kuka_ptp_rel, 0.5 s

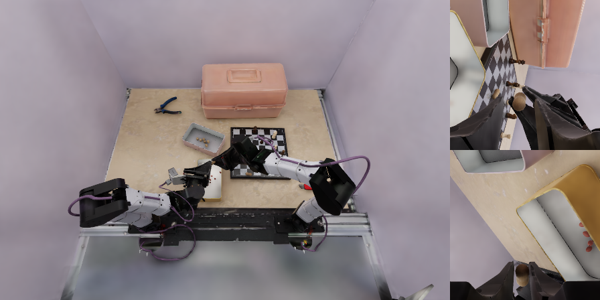R joints 47 88 50 -5 -7 97, 244 41 120, 40 61 -69, -56 -43 -71, 14. L joints -71 72 11 39 -62 -107, 218 77 123, 97 -13 -20, 19 -7 98, 32. Camera -161 12 962, 48 -1 -88, -1 -100 1

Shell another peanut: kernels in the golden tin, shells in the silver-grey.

R: PTP_REL {A1 0.00, A2 0.00, A3 0.00, A4 0.00, A5 0.00, A6 0.05}
R: GRIP(11.3)
L: GRIP(20.9)
